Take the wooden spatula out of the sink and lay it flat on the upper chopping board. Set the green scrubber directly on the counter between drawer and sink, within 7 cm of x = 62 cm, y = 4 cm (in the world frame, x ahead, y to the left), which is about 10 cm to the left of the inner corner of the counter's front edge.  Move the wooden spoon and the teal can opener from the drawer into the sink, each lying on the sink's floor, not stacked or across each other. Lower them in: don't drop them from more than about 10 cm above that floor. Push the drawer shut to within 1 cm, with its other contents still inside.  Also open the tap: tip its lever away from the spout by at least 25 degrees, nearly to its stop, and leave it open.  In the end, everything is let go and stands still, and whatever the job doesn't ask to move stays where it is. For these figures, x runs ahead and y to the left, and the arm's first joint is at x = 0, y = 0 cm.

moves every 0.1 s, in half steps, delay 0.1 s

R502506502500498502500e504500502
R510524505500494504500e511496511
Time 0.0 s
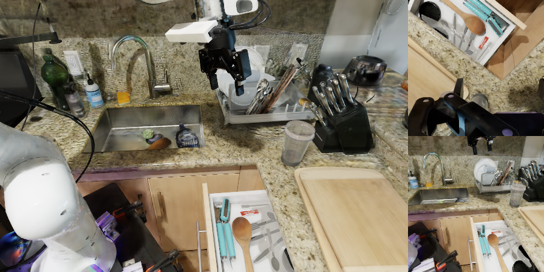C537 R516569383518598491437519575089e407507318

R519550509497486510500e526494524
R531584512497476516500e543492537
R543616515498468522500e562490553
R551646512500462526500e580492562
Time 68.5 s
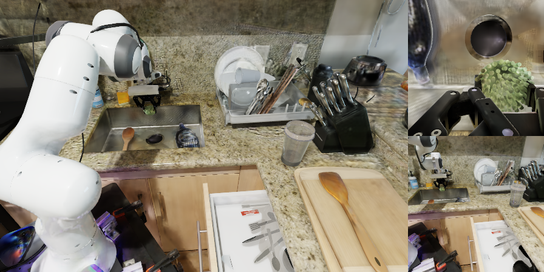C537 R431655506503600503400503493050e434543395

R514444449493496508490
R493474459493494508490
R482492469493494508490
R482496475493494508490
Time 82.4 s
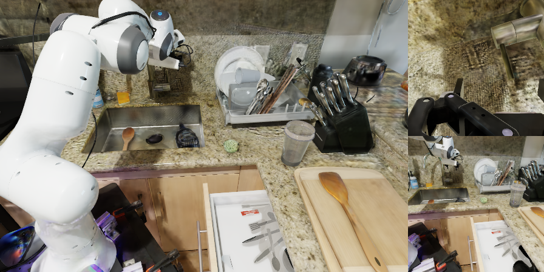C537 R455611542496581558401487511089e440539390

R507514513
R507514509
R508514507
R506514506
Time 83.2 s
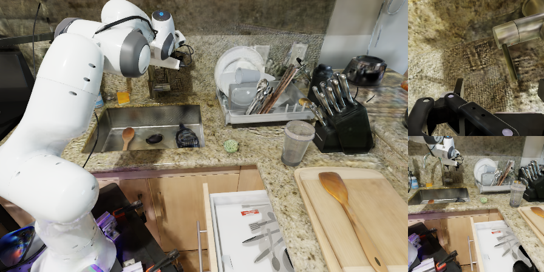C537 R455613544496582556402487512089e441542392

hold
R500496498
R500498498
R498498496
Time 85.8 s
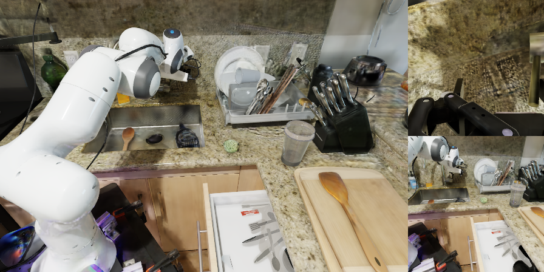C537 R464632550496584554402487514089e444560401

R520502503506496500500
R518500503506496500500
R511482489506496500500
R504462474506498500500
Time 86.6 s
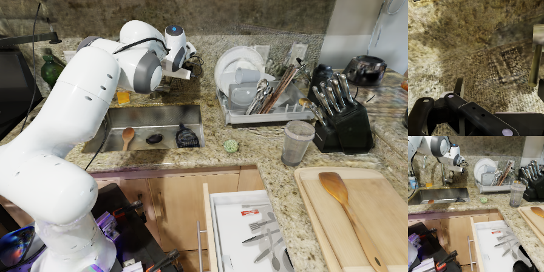C537 R468622546497581558402487513089e446550395

R480422394
R476460420
R474492446
R474508466
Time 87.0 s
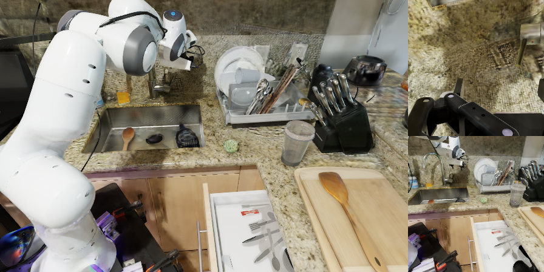C537 R469611535497582557402488513089e446537386

R477510480
R485504487
R491500491
R496496496
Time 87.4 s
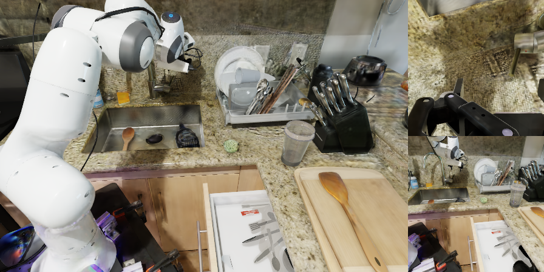C537 R466613532496582557402487512089e445535384

R500494500
R502496502
hold
hold
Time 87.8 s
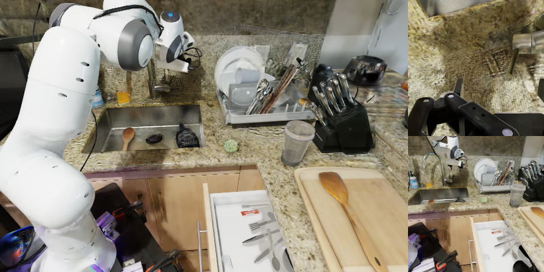C537 R466612532496582557402487512089e445534383

R500502504
R500502504
R500502504
R500502504
R500502504
R500502504
R506502498e502500500
R521504482496504500500e503492492
R547508455492510499500e504480478
R576512418486516497500e505464460
R604514373480524497500e501444438
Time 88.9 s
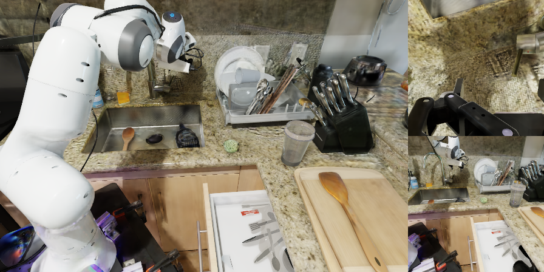C537 R469613530497583556402487514089e446533382

R625512329476532496500e492426417
R638512286470540498500e482412396
R642512244468548500500e467404381
R594506296474538500500e467424405
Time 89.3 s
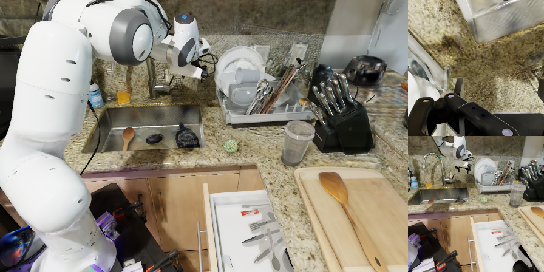C537 R493616507506588546405491530089e447525372

R585508272474542502500e454424396
R580512239474548504500e442426387
R556510290480540504500e449442410
R559512250478548504500e438440397
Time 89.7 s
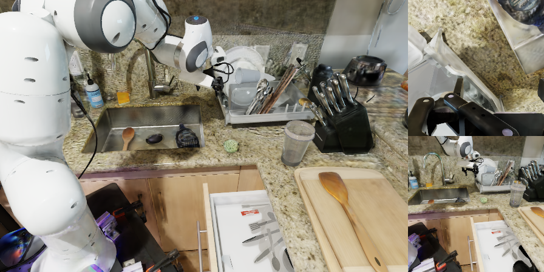C537 R508619475513593534413495549089e444517359

R548516215477556508500e420442388
R527512273481546507500e433454409
R516514240481552509500e415456399
R493520219481560511500e400462394
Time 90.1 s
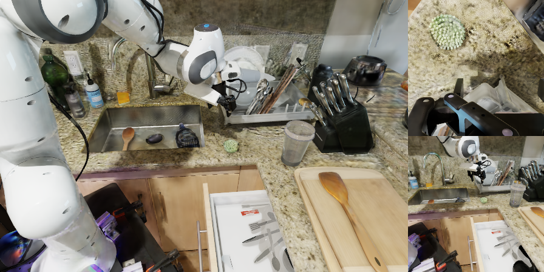C537 R517623441516596521425498566089e437510347

R485514278485548509500e416472415
R468520257487552509500e400476410
R445526251487558511500e388484409
R420540231487564515500e373490408
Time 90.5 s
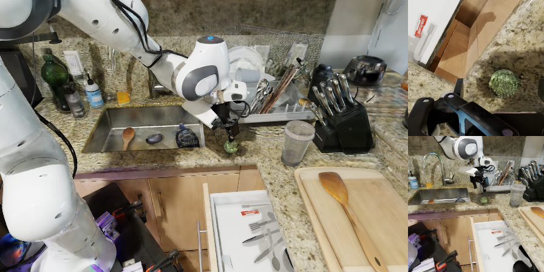C537 R516628406513599510444500583089e426507336

R431526298491550509500e395496428
R416526315493548510500e389502431
R402530332495548510500e386510437
R392538333495552514500e384516441
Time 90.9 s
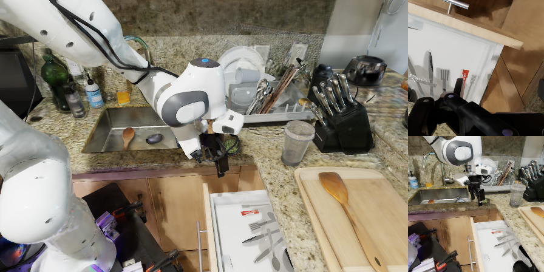C537 R506635376507600502465500594089e414506327

R389540345497550512500e384520447
R397534376497544510500e393522456
R415524409500534506500e408522465
R440512441500526504500e428520473
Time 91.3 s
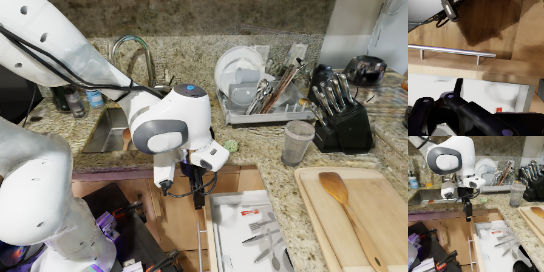C537 R493642358501600500482500598089e404507322

R466502467500518500500e449514480
R483494483500512500500
R493492489500510500500
R497492492498508500500
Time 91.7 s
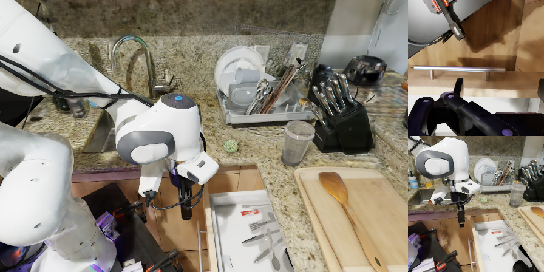C537 R487644353500600500488500599089e398509320

R499492492498508500500
R498492494498508500500
R498492494498506500500
R500494494
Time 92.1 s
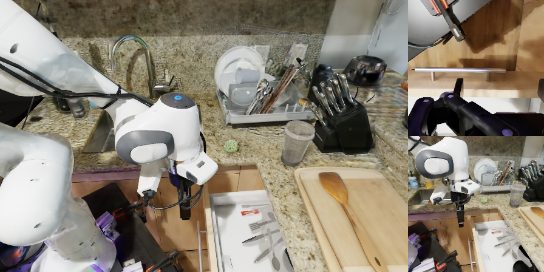C537 R487644353499600500490500600089e397509320

R500496494
R502498494
R500500496
hold
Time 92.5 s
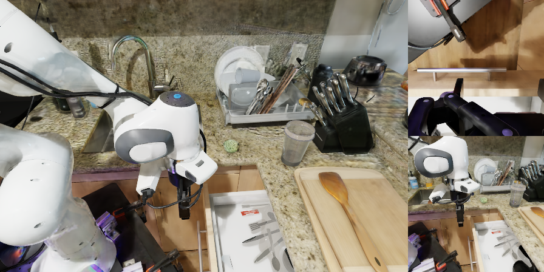C537 R487643352500600500491500600089e396509319

hold
hold
R500532500500500500485
R500562500500500500485
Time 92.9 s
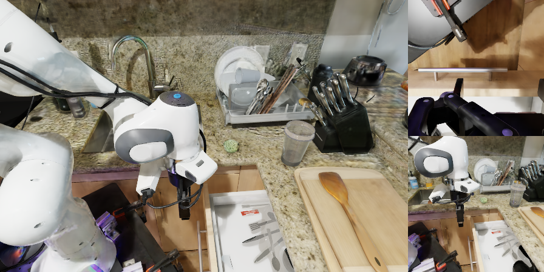C537 R487643352499600499491500600086e398509320

R504582500500500500488
R506600502500500500481
R508610503500500500483
R506616502500500500486
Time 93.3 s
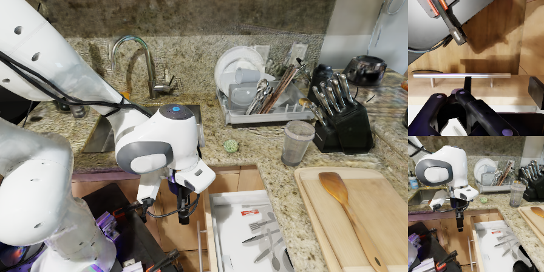C537 R487653352500600500491500600062e409507324

R502620500500500502479
R500622500500500502484
R502620502500500502487
R510618505500500500485
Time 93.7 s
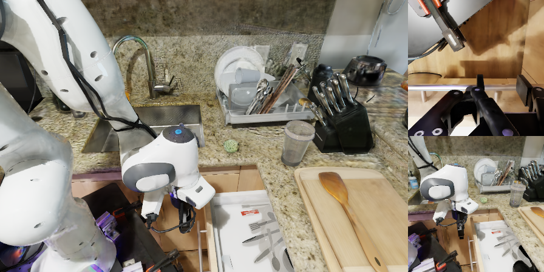C537 R486666351500600500492500600043e428507331

R519616507500500500489
R527590510500498500491
R533566509
R538542507
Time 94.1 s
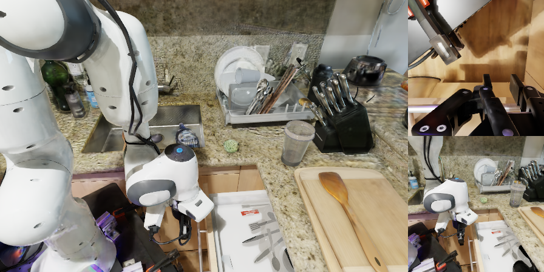C537 R487680352499600499493501600029e449512339

R538524505
R536514505
R532510502
R530510502
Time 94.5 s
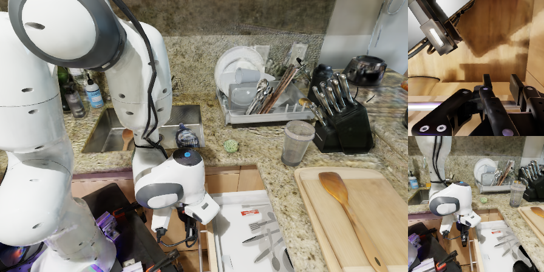C537 R491682353500600499493501600029e454515341

R528510502
R532510500
R538510501500498496500
R558508502501498490500
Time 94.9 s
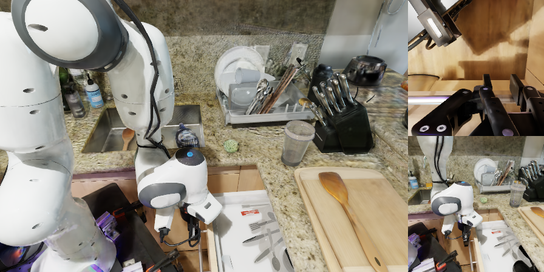C537 R492682353500600499492501600029e455515341

R574508504501498486500
R598506505502498480500
R618506509502496474500
R622506511502496472500
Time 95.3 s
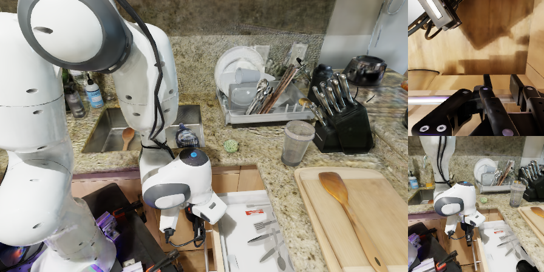C537 R498682353503600500493500600029e457516341

R629506512502496470500
R631506514502496468500
R633506514502496468500
R635506514501496466500
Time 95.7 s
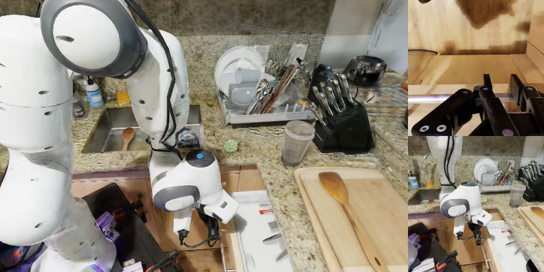C537 R513682354516599502493499600029e462520343

R637506514501496466500
R637506514501498466500
R637504514501498466500
R637504512499498466500
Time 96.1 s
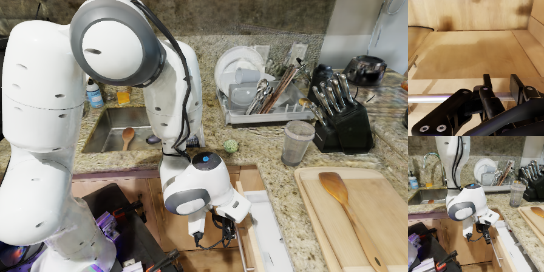C537 R528682355528596503493499600029e468524345

R629502512498496468500
R608502510498496472500e545546519
R596500509498496476500
R584500508498498478500
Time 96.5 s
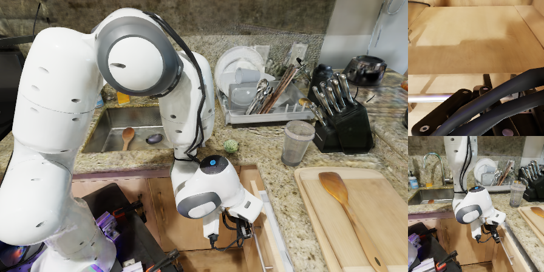C537 R540682356537593504493499600029e472529347

R576500508500498480500
R566500507499498482500
R562500507499498482500
R556500506499498484500
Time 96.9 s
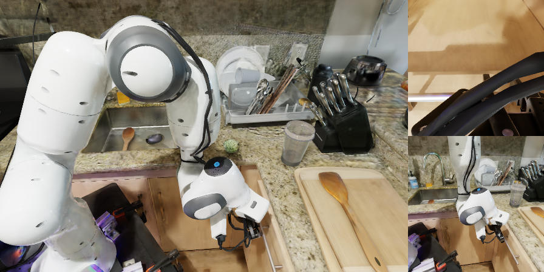C537 R547682357542591504493499600029e475532348

R554500506497498484500
R552498506497498484500
R550498506497498486500
R548498506497498486500
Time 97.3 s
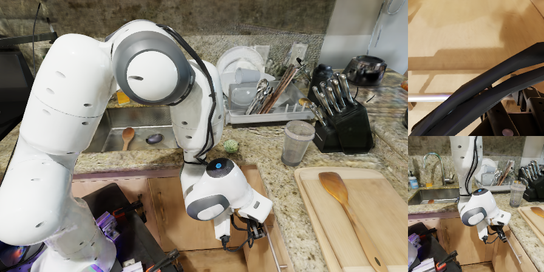C537 R550682357545589504493499600029e477533348

R546498505497498486500
R542498505497496486500
R536498505497496488500
R532498504497498488500
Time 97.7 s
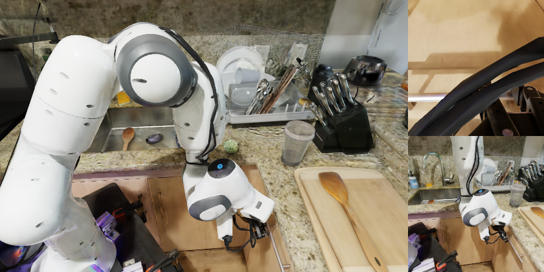C537 R552682357546589504493499600029e477534349

R530498504499498490500
R530498504499498490500
R528498504499498490500
R526498504499498490500
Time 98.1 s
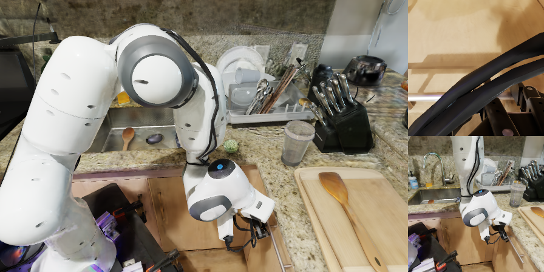C537 R553682357548588504492500600029e478535349

R520498503498498494500
R514498503
R506498502
hold
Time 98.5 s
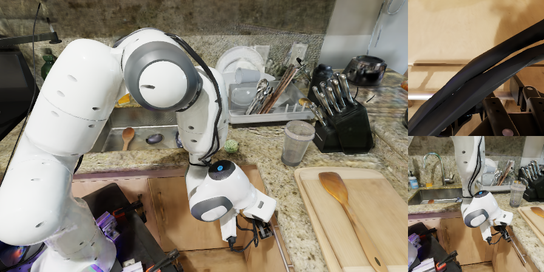C537 R556682357550586504491501600029e479537350

hold
hold
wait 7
R476488498499500508516
R454480497499500516516
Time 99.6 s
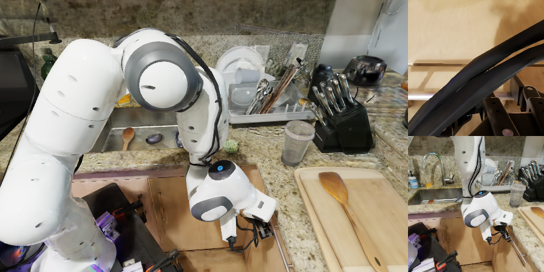C537 R556682358550587504491501600031e479536349

R422454494498500530540
R394430492497500540531
R379422487497500544540
R371422482495500544531
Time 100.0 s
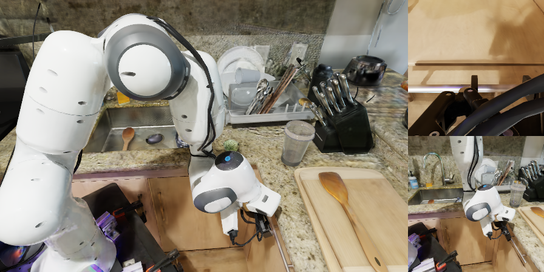C537 R552674359539592504491500600066e471527346

R387452481495500534523
R407482485496502524514
R423508484497502516505
R435524483495502512500
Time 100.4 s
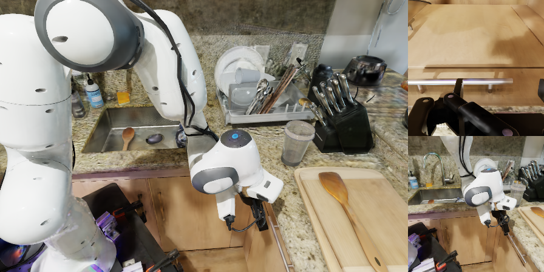C537 R545664358530595504491499600089e459518343

R443530482495502512500
R449526484495502510500
R459520489497502508500
R474512494
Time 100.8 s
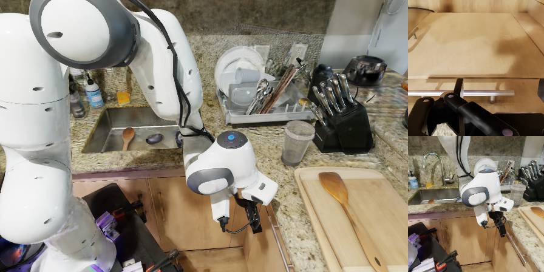C537 R539668357527596502491500600089e458517344

R488504497
hold
R502496500
R502496502
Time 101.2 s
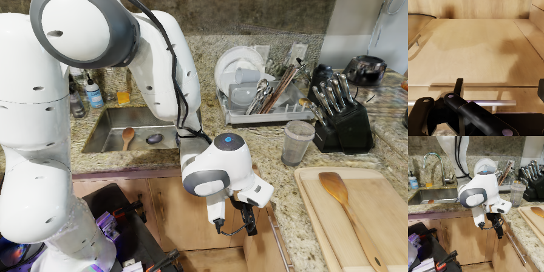C537 R538668356526597502491501600089e458517344

R502496502
hold
hold
hold
hold
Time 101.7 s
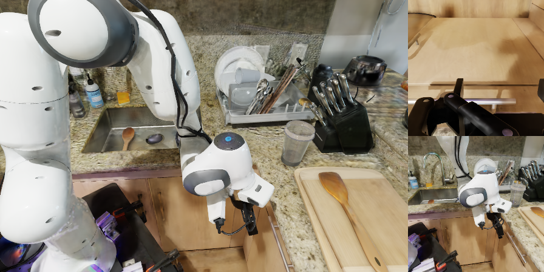C537 R538668356526597502491501600089e457517344

hold
hold
hold
hold
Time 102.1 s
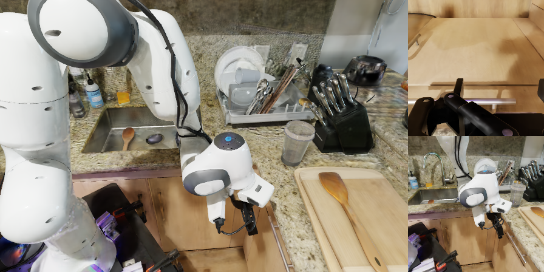C537 R538668356526597502492500600089e457517344

hold
hold
hold
hold
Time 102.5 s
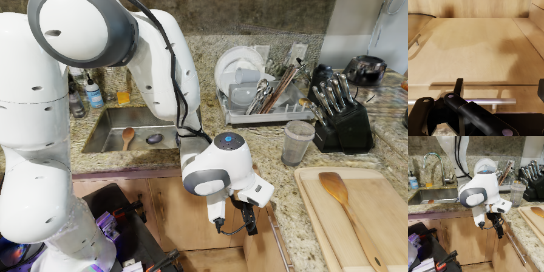C537 R538668356526597502492500600089e457517344

hold
hold
hold
hold
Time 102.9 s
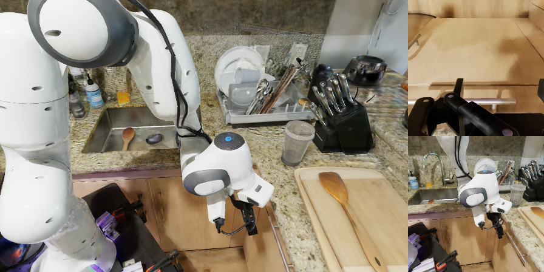C537 R538668356526597502492500600089e457517344

done
